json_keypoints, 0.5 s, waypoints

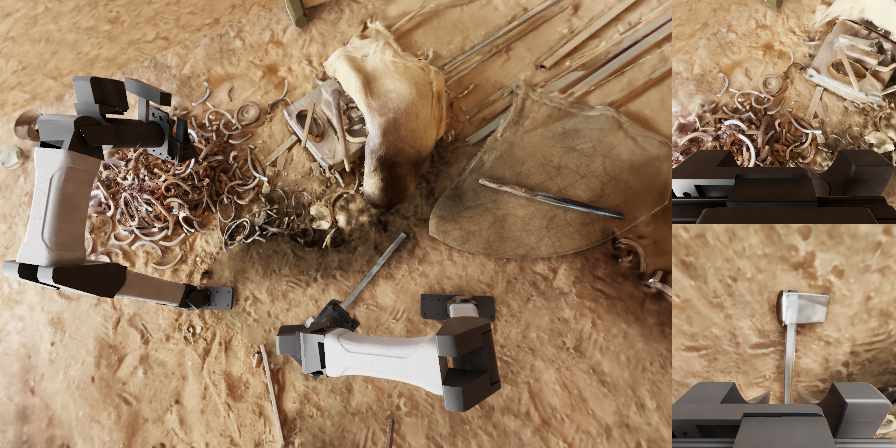R -6 -78 62, -3 -4 -100, 63 78 -5, 40. L 393 332 203, 43 -20 -88, -42 -91 1, 50. Camera 119 -126 794, 15 11 -98, 2 -99 -11
{"right": {"points": [-2.4, -73.7, 181.7, -25.0, -101.3, 63.2, 13.0, -54.6, 60.4]}, "left": {"points": [341.0, 357.0, 308.7, 378.3, 300.6, 203.5, 407.6, 364.4, 203.1]}}

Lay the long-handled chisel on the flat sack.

{"right": {"points": [-4.5, -69.2, 188.1, -27.8, -91.8, 68.8, 10.2, -45.6, 67.6]}, "left": {"points": [341.0, 357.0, 308.7, 378.3, 300.5, 203.6, 407.6, 364.3, 203.1]}}
